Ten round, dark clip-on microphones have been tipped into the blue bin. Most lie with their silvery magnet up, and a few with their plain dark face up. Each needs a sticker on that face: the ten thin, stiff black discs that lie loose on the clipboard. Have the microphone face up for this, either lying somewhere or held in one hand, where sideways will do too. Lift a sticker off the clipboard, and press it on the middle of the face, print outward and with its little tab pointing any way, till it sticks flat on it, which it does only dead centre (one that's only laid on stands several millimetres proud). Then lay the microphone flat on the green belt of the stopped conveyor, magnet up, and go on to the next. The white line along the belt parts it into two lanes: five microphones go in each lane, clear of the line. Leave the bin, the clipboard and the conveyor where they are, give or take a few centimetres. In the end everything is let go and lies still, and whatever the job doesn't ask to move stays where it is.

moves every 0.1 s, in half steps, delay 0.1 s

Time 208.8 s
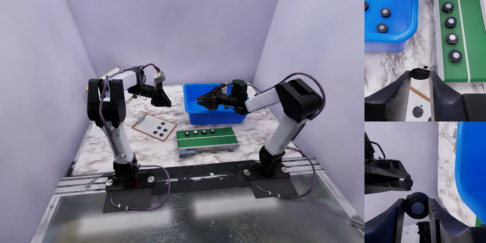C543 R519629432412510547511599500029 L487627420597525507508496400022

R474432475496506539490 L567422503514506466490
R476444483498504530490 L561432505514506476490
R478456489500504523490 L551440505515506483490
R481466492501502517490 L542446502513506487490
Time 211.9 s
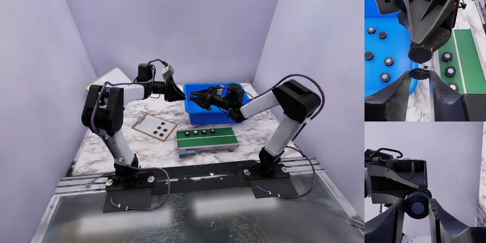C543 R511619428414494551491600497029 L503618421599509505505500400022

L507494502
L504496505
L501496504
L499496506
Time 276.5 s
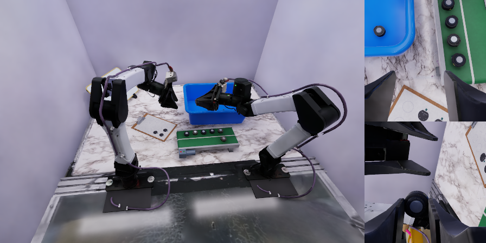C543 R517622419408510537520595523028 L493630420589545501500502400055

R535578467516480441490 L437544489501500548484
R538580464516480441490 L437542492502500547488
R539578463516480441490 L442540493503502549500
R541576462516480441490 L444540494503502549500
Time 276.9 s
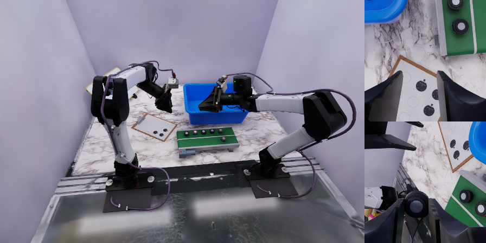C543 R520627414409529531540583540029 L485638419575566500498502400040

R542576463516482441490 L444538494503502549500
R541576462518482439490 L443536497502502547500
R544576462518482439490 L441536497501502548500
R547574462518484439490 L441536497501502548500
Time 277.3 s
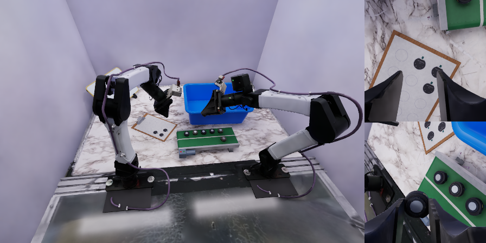C543 R523632410414543528551568552029 L481644418561580499496502400040

R549570465521484440490 L439536498501502548500
R551568464521484440490 L439534498503500549500
R552564466521484440490 L438536496502500550500
R554564469521486440490 L437542492501500548500
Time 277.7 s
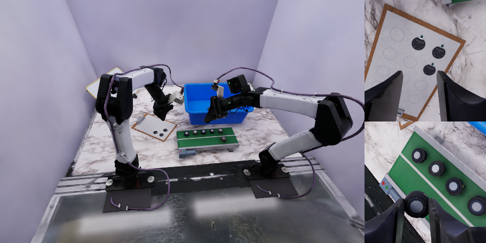C543 R526638404423558526558548566029 L476650419542591499493503400040

R556564470522486438490 L436548490499498550500
R555566473522488441490 L436550490497498547500
R555564476520488442490 L439546495500496544500
R553560480517492448490 L446540497499496537500
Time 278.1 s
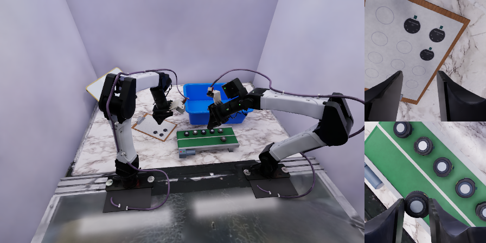C543 R529644399435570528559525576029 L471657417521598499489501401040

R553562483515494452490 L451534496500496531500
R550570485510496458490 L456532497500496526500
R548576487507498461490 L459532497500496523500
R546574491502502468490 L463524496499496518500
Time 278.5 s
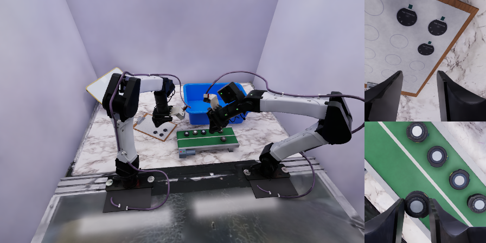C543 R531648396443576531557509582029 L468662417507600499488500401040

R538568493500502474490 L469524497499494514500
R532562498498504481490 L473522496499494508500
R526562497497504484490 L475522495498494507500
R525560495496504485490 L477522493497496505500
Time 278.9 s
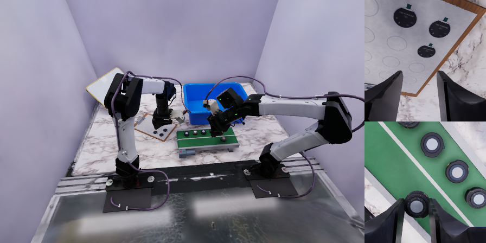C543 R533654396448579533557504582029 L466666418501600500488500401040

R523552497496502485490 L478514495498496504500
R522550495496502485490 L479514494
R522550495495502484490 L478516492497496503500
R523552494495504484490 L478518492497496503500
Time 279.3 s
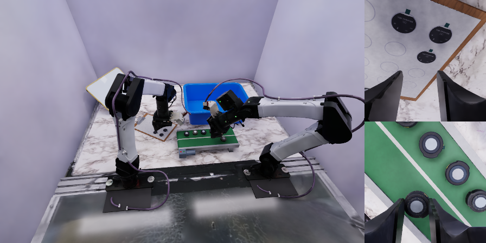C543 R533656396447578533557503582029 L466669418501600501489501401040

R525552493493504482490 L478516492495496504500
R526548491495504484490 L478512492495496504500
R525544493493504485490 L479504494495496504500
R526542491493504485490 L478502492497496503500
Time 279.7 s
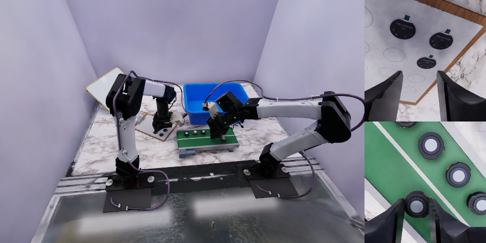C543 R533657396447578534557503582029 L466671418501600501488501401040

R526540491493504485490 L478500489495496504500
R526540491492504483490 L478500489495496504500
R525536493493502485490 L480498491495496504500
R519524495494502489490 L482498491
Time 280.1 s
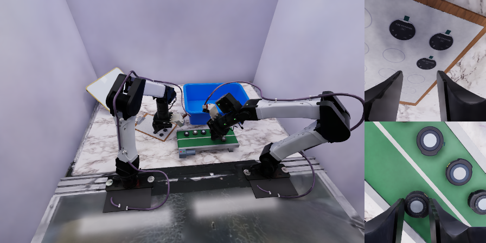C543 R534660396450580533557502582029 L466672418500600501489501401040

R515514496497502493490 L485498491
R510506497 L489498493
R506502498 L496496495
R504502499 L499496498
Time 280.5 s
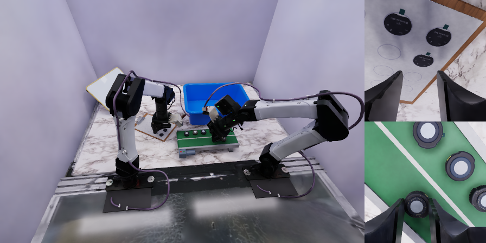C543 R536662395453582532558501582029 L464672417499600499490499400040

L501496502
L503496503
L503496503
L503496503
L503496503
L503496503
L503496503
L503496503
L503496503
R497498500500500500519 L503496503
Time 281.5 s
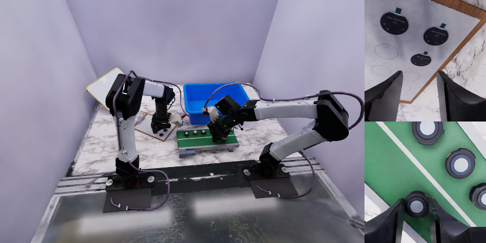C543 R536663395453583532558501582029 L464672417499600498490498401040

R497498500500500500519 L503496503
R498498501500500500516 L503496503
L501498504
R498496501 L500498503
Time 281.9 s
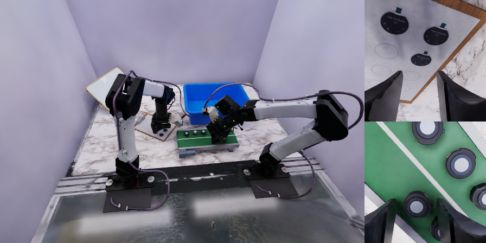C543 R536663395454583531558501582046 L464672417499600499490498401040

R497496500
R498496501
R500480503
R500464503
R497428503
R495398504
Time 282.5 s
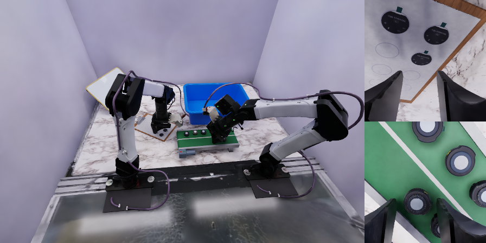C543 R536661395455584531558501582046 L464671417499600499490499400040

R494374521503496503500
R495366535501494502500
R493382562499488498500
R489404578493482495500
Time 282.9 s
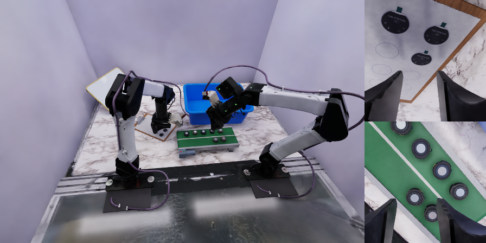C543 R533638402451580536558499581046 L464671417499600499490499400040

R488438577491476492500
R484456567491474495500
R481464556493472498500
R485472533494478499500
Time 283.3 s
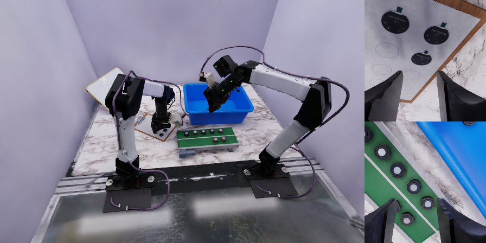C543 R531629417452582531553499585046 L464671417499600499490499400040

R481474541496478501500
R481480549496480501500
R476476569497480503500
R480484555497484503500
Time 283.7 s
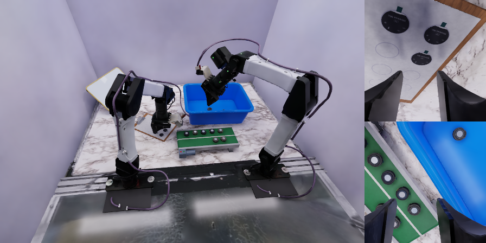C543 R528626425451583527547499588046 L464671417499600499490499400040

R480494552495482504500
R479496550495480504500
R474496570497480505500
R480500555495482504500
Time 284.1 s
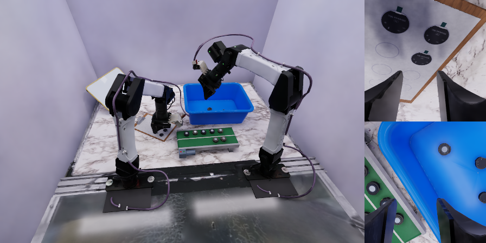C543 R525624438449583524542499591046 L464671417499600499490499400040

R481522546494480502500
R482536538494478502500
R477546547497476505500
R482538538497482505500
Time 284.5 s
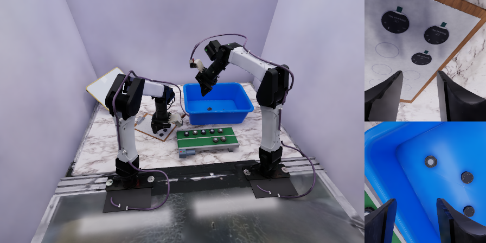C543 R523628445449584520536500593046 L464671417499600499490499400040

R485550525498482507500
R484554515502482509500
R483568514503480510500
R485560510500484510500
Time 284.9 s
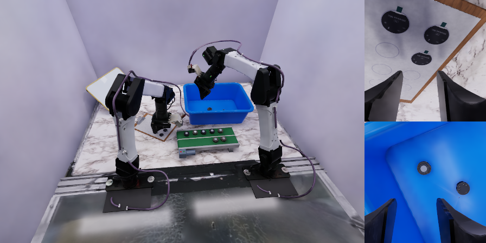C543 R523638449449585515530501596046 L464671417499600499490499401040

R484560513503484510500
R483568514503486510500
R485576507500486510500
R487578506499486508500
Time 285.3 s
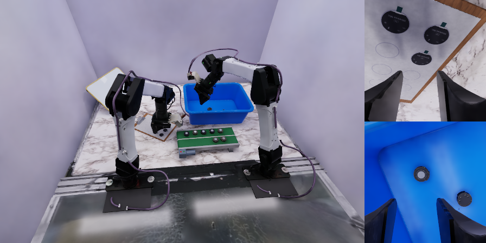C543 R522648450448584512524501597046 L464671417499600499490499401040

R485568507500488510500
R488548507500490510500
R487542503500492510500
R487538503499494508500
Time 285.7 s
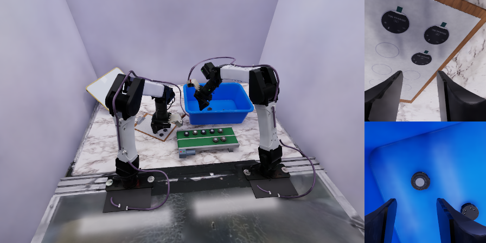C543 R522657451447584510520501598046 L464671417499600499490499401040

R490538500499496508500
R490538498498496507500
R492534496496496508500
R492530496496496508500
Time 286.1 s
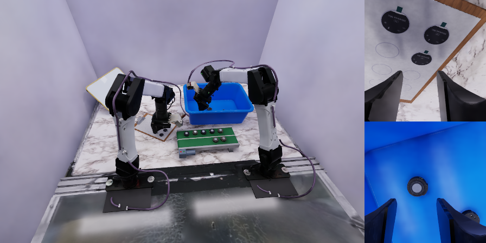C543 R522662451447584511519500598046 L464671417499600499490499401040

R492528496496496508500
R494530492495496507500
R494528492495496507500
R494524492495496507500
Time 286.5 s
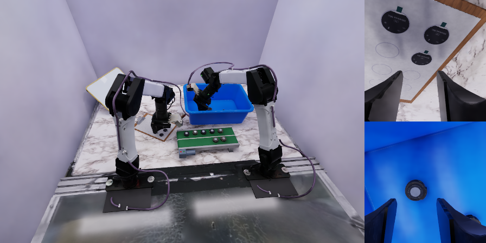C543 R522664452446584511519499598046 L464671417499600499490499401040

R494518492495496507500
R494514492495498507500
R494512492495498507500
R495512491495498507500
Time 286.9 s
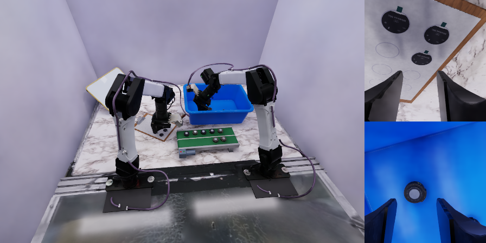C543 R521665452446583511519499598046 L464671417499600499490499401040

R495512491494498505500
R497510490494498505500
R496506495
R497502497
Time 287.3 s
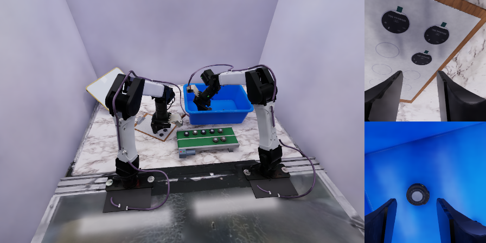C543 R521667451445583509518501598046 L464671417499600499490499401040

hold
hold
hold
hold
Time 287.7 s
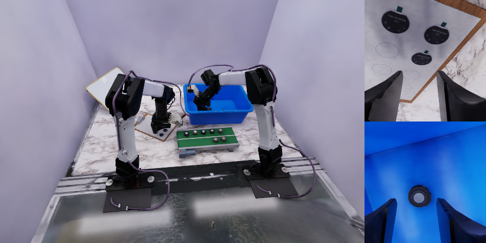C543 R521667451443582508518502598046 L464671417499600499490499401040

R501510502 L500510500
R503518503 L499518498
R503524503 L497526497
R503526503 L497534497
R501520504 L495538494
R499518506 L495540491
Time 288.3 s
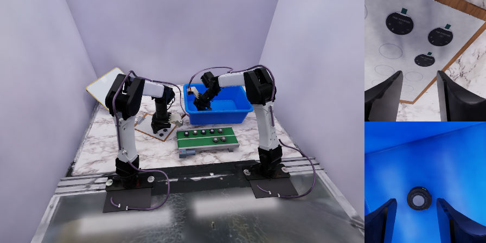C543 R521670451444582508518503598046 L464672418500600501490500400040

R498516504 L494540489
R500512503 L494538489
R500512503 L496540488494500502500
R500510503 L496540488494500502500
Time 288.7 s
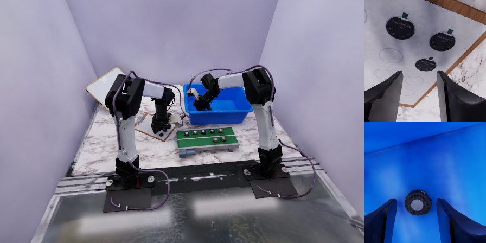C543 R521673451444582508518503598046 L464674418500600502490502400040

R500508503 L494538487494500502500
R501506502 L494534487494500502500
L494530487494500502500
L494528487494500502500
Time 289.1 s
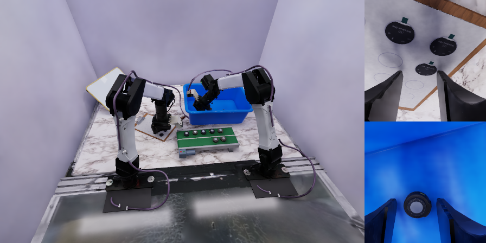C543 R521674451444582508518503598046 L464675418500600502490502401040

L494528487493500503500
L493528485493500503500
L494524487493500503500
L495516491
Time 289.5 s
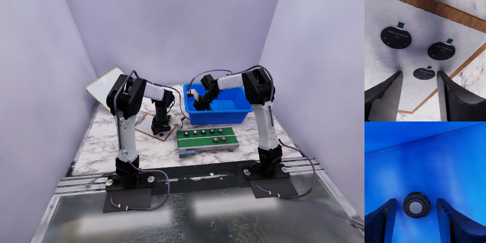C543 R521674451444582508518503598046 L464677417500600501490501400040

L497512493
L497512493
R500500500502500499469 L497512493496500501483
R500498500502500499469 L497512493496500501483
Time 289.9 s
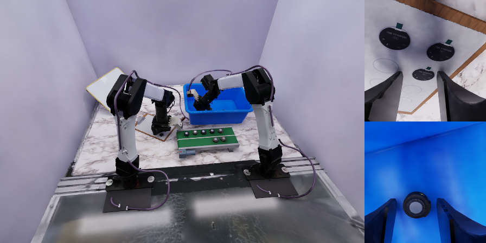C543 R521674451444582508518503598038 L463677417500600500490500400036

R500500500502500499478 L498512494498500501487
R500498503502500499488 L499512498
R500498503502500499488 L500512500
R500498503502500499488 L499512498
L499512498500500500489
L499512498500500500489
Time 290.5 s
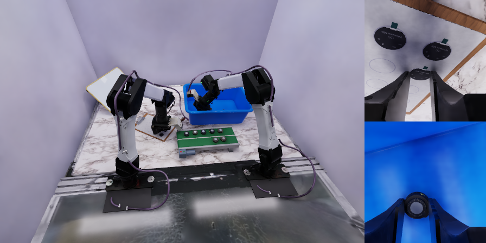C543 R521674451444582508518503598029 L463677417499600499490499400023

L500512500500500500490
L500512500500500500491
L500512500500500500491
L500512500
L500512500
L500512500
L500512500
L500512500
L500512500
L500512500
L500512500
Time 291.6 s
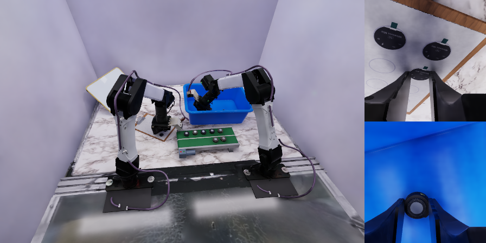C543 R521674451444583509518502598029 L463677417499600499490499400022

L500512500
L500512500
R497498497 L500512500
R497498497 L500512500
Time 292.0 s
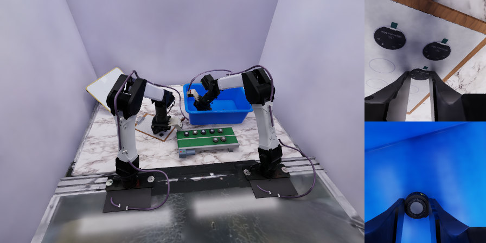C543 R522674452445583509519501598029 L463677417499600499490499400022

R497498497 L500512500
R497482497 L500502500
R497466497 L500490500
R496440495493504508490 L502466499
R497418493489508514490 L502442499
R496408485479514525490 L508416501499500486490
R496402480471522534490 L519394508501498473490
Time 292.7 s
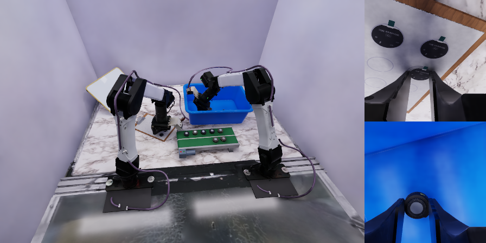C543 R521669452444582508519503598029 L463676416499600498490498401022

R500400477466528540490 L528388506504498461490
R495398475464530542490 L531392500503498453490
R487398474464530545490 L538406493501500450490
R484402474462530546490 L541414493498500450490
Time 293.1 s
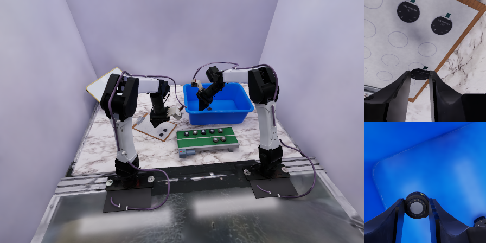C543 R522660452434575505530520593029 L465664418514599499493500400022

R484406474464530547490 L543418493500500449490
R485410476464530547490 L546414496501500448490
R487416472464530547490 L546412496503500446490
R486418473464528547490 L547410498504502445490
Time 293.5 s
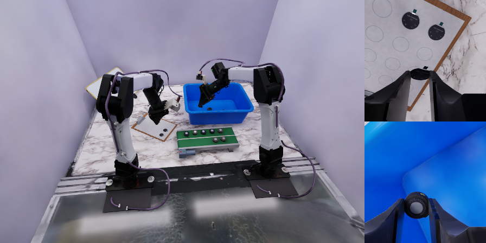C543 R521651451422563505538540583029 L468657418534594497496499400022

R485420471465528549490 L550410498504502445490
R486418473465528549490 L550410495504502445490
R486418473468528549490 L552410497506500444490
R485416476468528549490 L549406497506500444490
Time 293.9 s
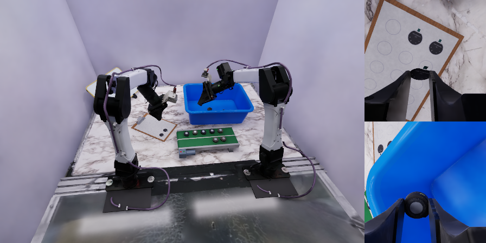C543 R521644448413549508541561568029 L472650418554584498497499400022

R486416473471528550490 L549404497507500442490
R486418473471528550490 L548404499507500442490
R487420472471528550490 L550402498507500442490
R489420473472528548490 L548402499507500442490
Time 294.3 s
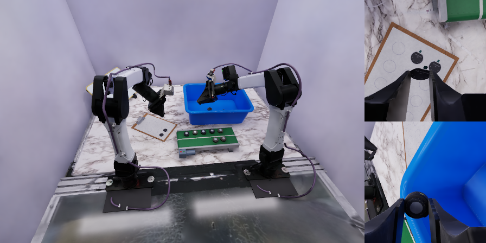C543 R520639444407535514537578550029 L476643419571570499500498400022

R489420470472528548490 L548398499509500441490
R489422468474528547490 L547398501509500441490
R489424465474528547490 L547396501511498440490
R489426465475530546490 L547398501509498441490
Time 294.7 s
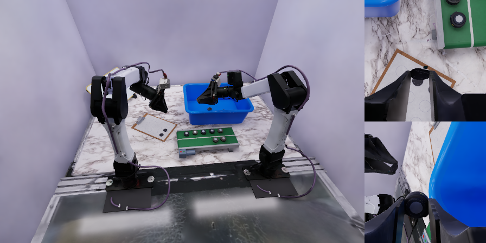C543 R520634440405521523528591530029 L481636419585553500501499400022

R485428463475532546490 L547404498506498441490
R487430462477534547490 L547408495505498442490
R488430466478534546490 L546414496504500448490
R490432469478534546490 L546416499505500452490
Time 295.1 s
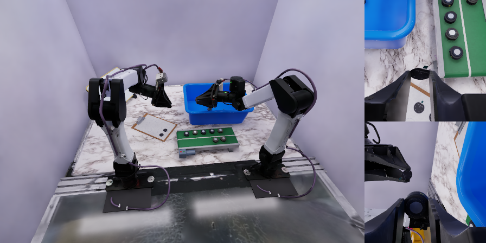C543 R518630434406510533515598512029 L486629420594533504505498400022

R492436478481530541490 L551418503509502457490
R496440483485528535490 L555424502508504462490
R496448488490522529490 L560430501510506471490
R495456491493520523490 L557434503512508480490
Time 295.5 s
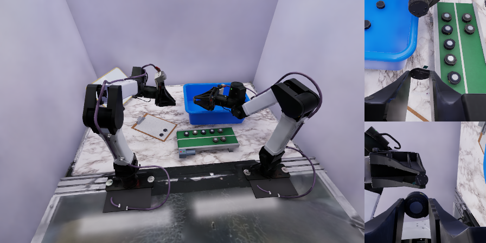C543 R515625429410502543502600499029 L491626420598517508509495401022

R495462491496516521490 L548442502513506487490
R499470493497514518490 L537450498512506490490
R499472493500510516490 L529464497511504494490
R498474494502508512490 L523474500507500497490
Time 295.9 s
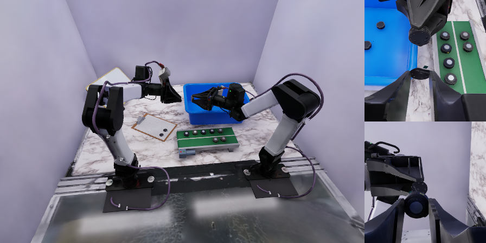C543 R513623429412499547496600495029 L498621421599511506506497400022

R494476492503506510490 L523478500506500498490
R491478492505506509490 L523482500
R489478493505506509490 L520484499
R495476497505506509490 L516486500
